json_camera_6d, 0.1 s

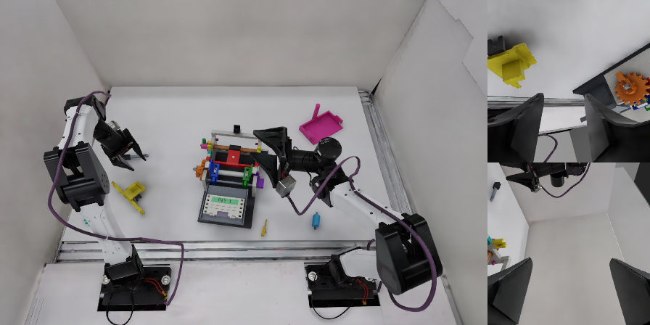R 33 -43 793, -100 -8 -1, 6 -59 -81, 86. L -357 -1 977, 34 49 80, 74 -67 10, 47. Camera 946, 0 -53 -85
{"right": {"position": [0.033, -0.043, 0.793], "rotation": [-0.060, 0.804, -0.592, 0.062, -0.589, -0.806], "gripper": 0.086}, "left": {"position": [-0.357, -0.001, 0.977], "rotation": [-0.585, -0.558, 0.589, 0.739, -0.666, 0.102], "gripper": 0.047}}

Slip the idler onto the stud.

{"right": {"position": [0.033, -0.028, 0.803], "rotation": [-0.042, 0.803, -0.595, 0.046, -0.593, -0.804], "gripper": 0.087}, "left": {"position": [-0.394, 0.012, 0.967], "rotation": [-0.462, -0.730, 0.505, 0.855, -0.517, 0.036], "gripper": 0.048}}
